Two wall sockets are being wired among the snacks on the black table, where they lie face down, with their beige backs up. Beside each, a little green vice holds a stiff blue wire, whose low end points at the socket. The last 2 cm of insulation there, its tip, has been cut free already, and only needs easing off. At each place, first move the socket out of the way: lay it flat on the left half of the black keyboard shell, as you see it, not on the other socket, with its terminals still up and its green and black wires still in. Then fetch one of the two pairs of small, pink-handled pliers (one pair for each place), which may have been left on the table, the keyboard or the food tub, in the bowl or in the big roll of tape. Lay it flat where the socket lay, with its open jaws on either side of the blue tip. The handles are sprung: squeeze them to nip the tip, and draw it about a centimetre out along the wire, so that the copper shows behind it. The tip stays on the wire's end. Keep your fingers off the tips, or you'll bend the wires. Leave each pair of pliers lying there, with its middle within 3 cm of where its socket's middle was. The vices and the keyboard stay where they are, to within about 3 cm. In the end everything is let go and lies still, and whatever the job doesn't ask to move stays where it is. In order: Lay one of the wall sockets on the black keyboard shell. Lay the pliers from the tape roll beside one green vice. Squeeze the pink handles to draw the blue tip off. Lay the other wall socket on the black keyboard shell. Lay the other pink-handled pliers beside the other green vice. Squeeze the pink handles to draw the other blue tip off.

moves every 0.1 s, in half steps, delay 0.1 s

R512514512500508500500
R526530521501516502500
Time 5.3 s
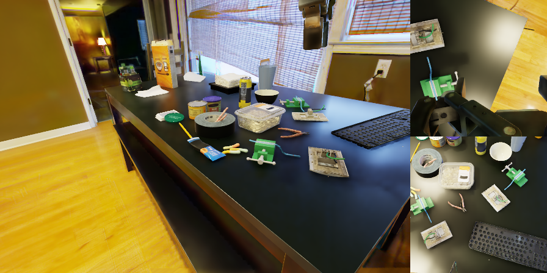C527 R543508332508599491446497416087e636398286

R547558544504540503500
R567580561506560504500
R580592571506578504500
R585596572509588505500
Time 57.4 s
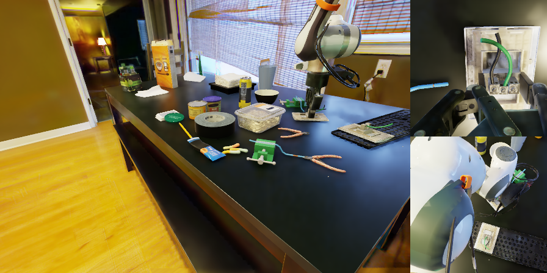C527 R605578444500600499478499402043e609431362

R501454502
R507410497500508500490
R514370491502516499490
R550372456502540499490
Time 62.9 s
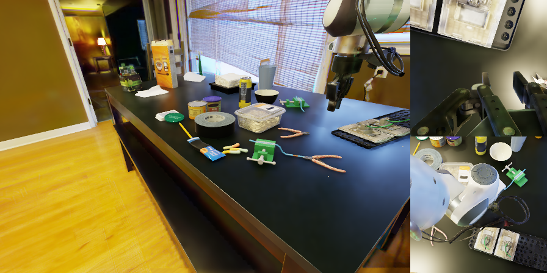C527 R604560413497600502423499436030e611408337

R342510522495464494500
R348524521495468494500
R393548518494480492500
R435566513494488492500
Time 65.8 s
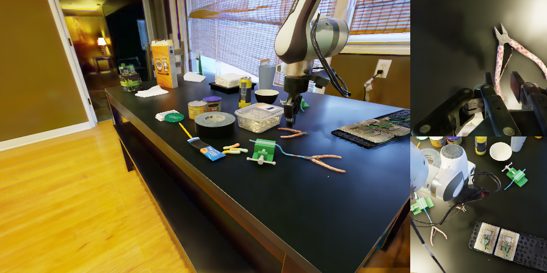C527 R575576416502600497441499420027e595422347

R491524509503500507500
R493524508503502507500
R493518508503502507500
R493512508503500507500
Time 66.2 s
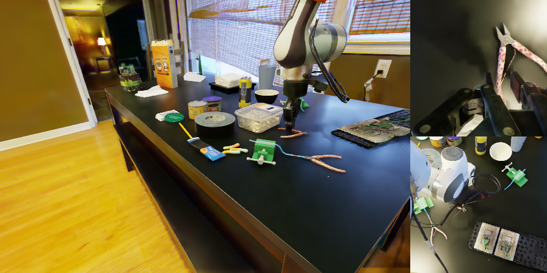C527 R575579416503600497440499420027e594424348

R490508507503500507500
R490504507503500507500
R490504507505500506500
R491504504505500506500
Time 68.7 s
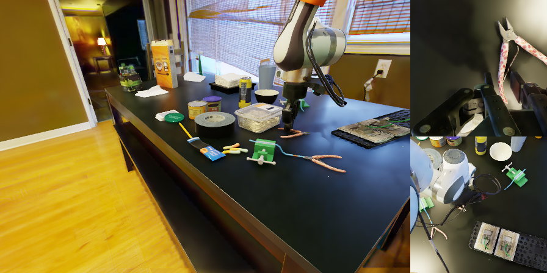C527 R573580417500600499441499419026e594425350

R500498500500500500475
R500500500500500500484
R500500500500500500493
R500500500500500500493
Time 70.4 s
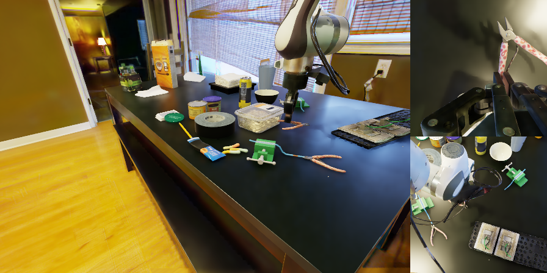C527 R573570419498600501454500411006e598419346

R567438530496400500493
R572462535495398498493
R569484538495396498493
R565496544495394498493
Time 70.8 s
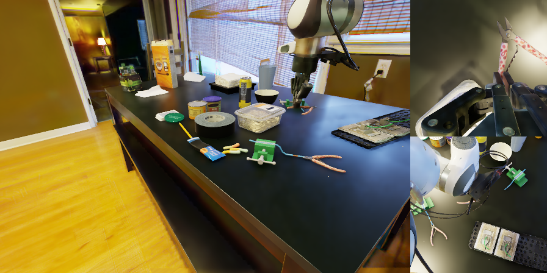C527 R581560424498600500501500400006e606414343

R558508552495394498493
R558516561495394498493
R553538565495398498493
R550556569495402498493
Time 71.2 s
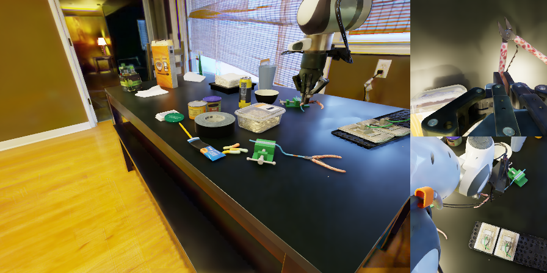C527 R591559429498600499552500415006e612415347

R538576566492422497493
R528590564492440497493
R513586556494462496493
R504578547495478498493
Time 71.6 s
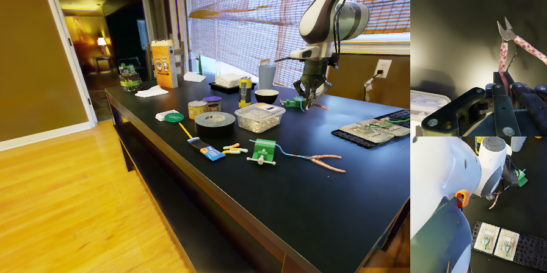C527 R597567436499600497580499440006e615421354

R501566539497488499493
R500556538497494499493
R502540532
R503530530
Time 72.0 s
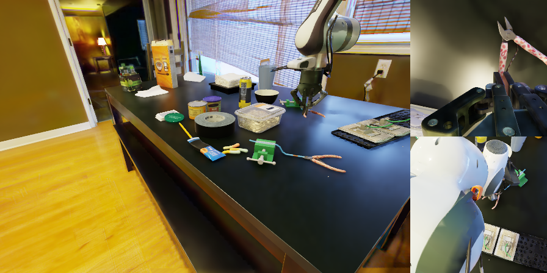C527 R597574439500600495583497445006e615427360

R504522522
R505516520
R506516517
R505516515
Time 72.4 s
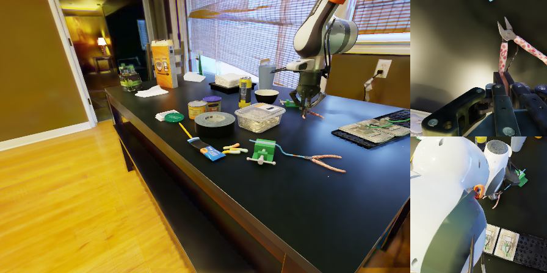C527 R597576441500600496584498445006e615429361

R504514514
R502512508
R500506504
hold
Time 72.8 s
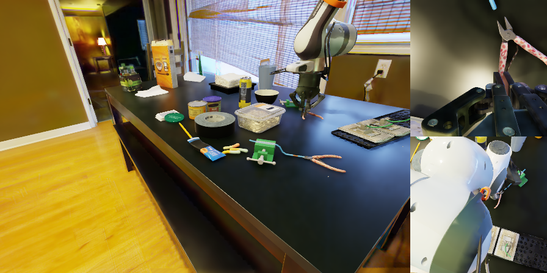C527 R598578443500600496584498446006e616431363

R498498496
R500496496
R500496496
R500496496
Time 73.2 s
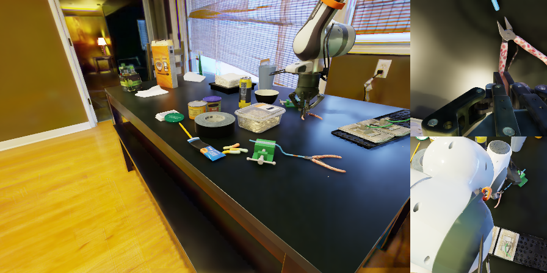C527 R597578443500600495584497446006e616431364

R501496497
R501496497
R501496497
R501496497
R501496497
R501496497
R501496497
R501496497
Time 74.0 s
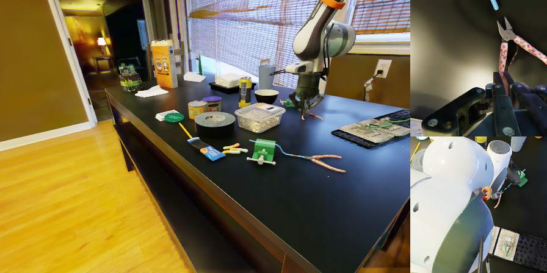C527 R597578443500600495584497446006e616431364

R501496497
R501498497
R500498496
R500500496
R500500496
R502504499
R502506504
R502508504
R503510505
R503512505
R501512506
R501512506
R501512506
R502512510
R503512512
R502512514
R502512519
R504512522
R503512525
R504512527
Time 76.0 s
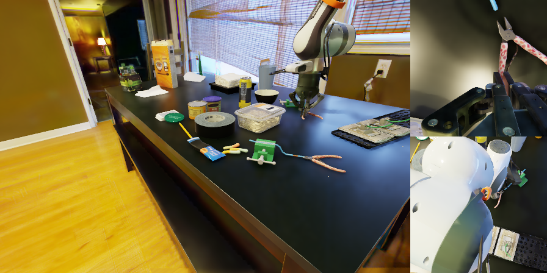C527 R598578443500600495584497446006e616431363

R505514529
R503514525
R504514522
R502514519
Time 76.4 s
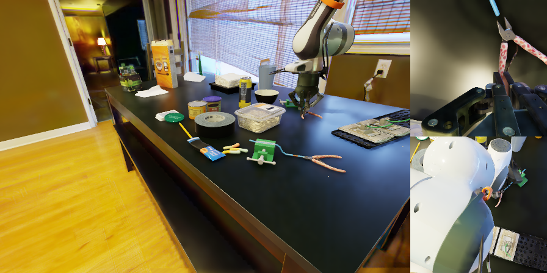C527 R598578444501600495584497446006e616432364

R503514516
R503514516
R503512516
R502512514
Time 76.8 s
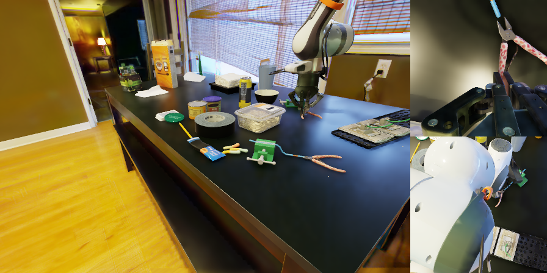C527 R598578445501600495584497446006e616432364

R502510513
R501506506
hold
hold
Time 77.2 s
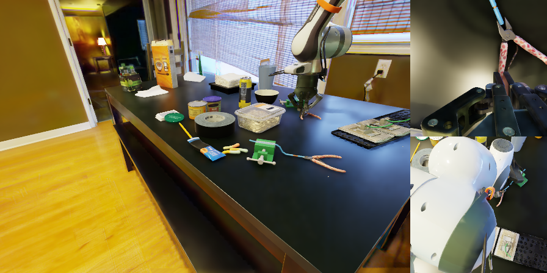C527 R598579447501600495584497445006e616434366

hold
hold
R499498498500498500516
R499498498500498500516
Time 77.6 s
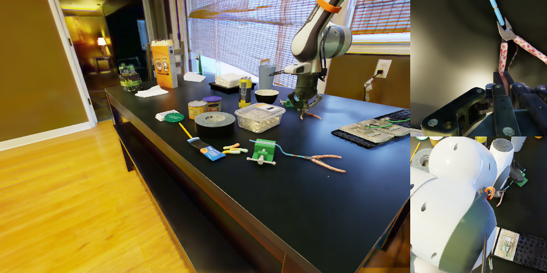C527 R598579447501600495584497445006e616434366

R499498498500498500515
R499498498500498500507
hold
hold
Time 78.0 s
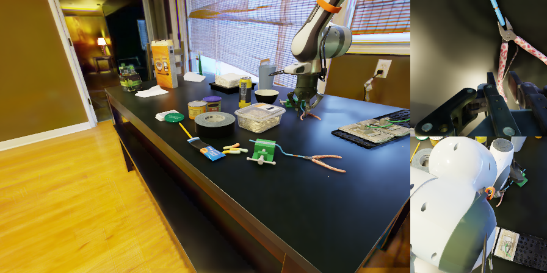C527 R598579447501600495584497446022e616434366

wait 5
R503486496501492502500
R505474496503484501500
R513472490503470501540
R520474482504460500540
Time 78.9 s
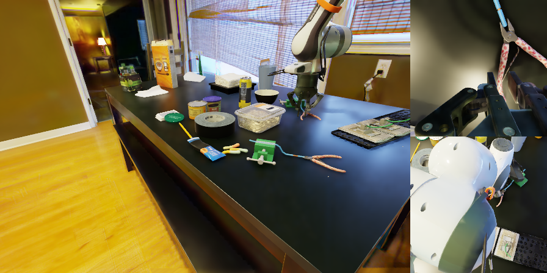C527 R599579447501600496587497451022e616434365

R526482475505454502540
R527490472506450504540
R525500473506456504540
R521508474506462504537
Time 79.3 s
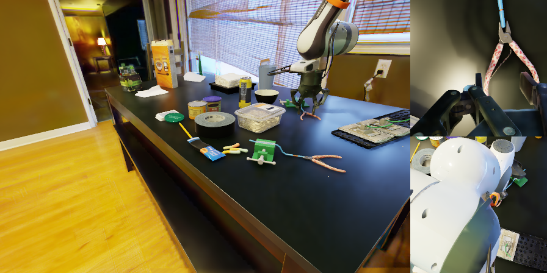C527 R602577446503600497596497473054e619431364

R514510478506472504528e547492497
R508510483504482505520e547498500
R502510490504492505511
R500514496504500505500
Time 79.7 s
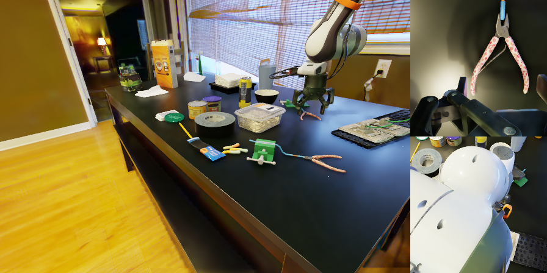C527 R605579443503600498599497488085e623431364

R494520496504502505500
R489522496504502505500e525514510
R490520498504502505500e525514510
R493516499504506505500
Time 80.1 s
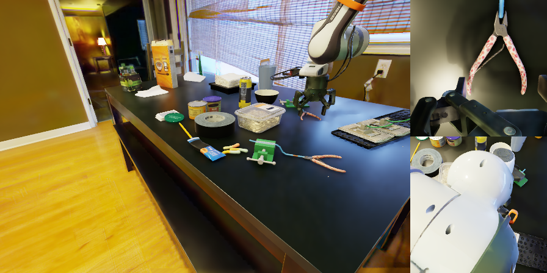C527 R606580442503600498599497490086e626431365

R495512503504508505500
R492510502504508505500
R490508502504506505500
R489508501504506505500
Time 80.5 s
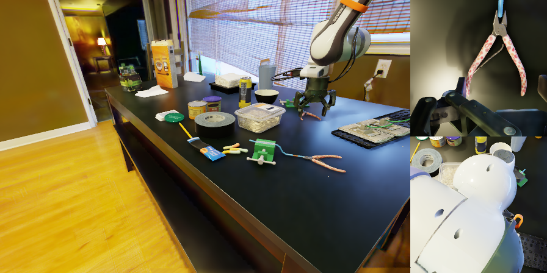C527 R606581442502600499599497490086e628432365

R493508499502506504500
R496506497
hold
hold
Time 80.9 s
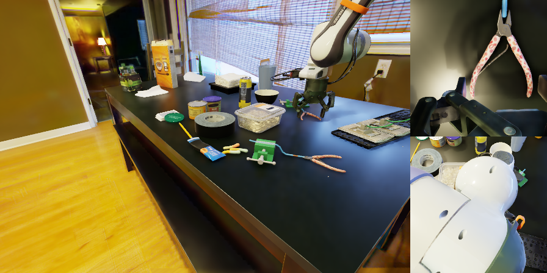C527 R605582442501600500599499487086e628433366

hold
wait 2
R502498499500498500494
R502498499500498500494
R502498499500498500490
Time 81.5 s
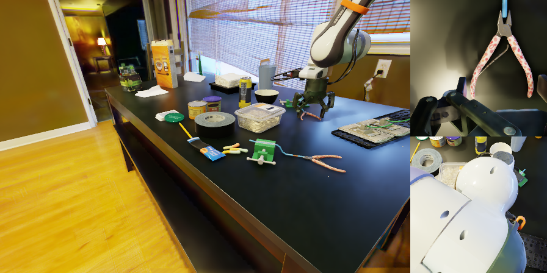C527 R605582442501600500599499487082e628433366

R502498499500498500495
hold
hold
hold
